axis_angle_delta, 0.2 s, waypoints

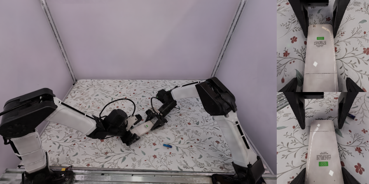R 285 -46 15, -44 70 -56, 85 53 -1, 55. L 228 40 24, 36 -61 -71, -85 -53 1, 79. Camera -175 -5 653, 76 3 -65, 3 -100 -2

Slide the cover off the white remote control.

right position: 0.0 0.0 0.0; rotation: 0.53 -0.85 0.02 0.1; gripper: 3.0
left position: 0.2 0.0 0.1; rotation: -0.57 -0.24 0.79 0.8; gripper: 7.9
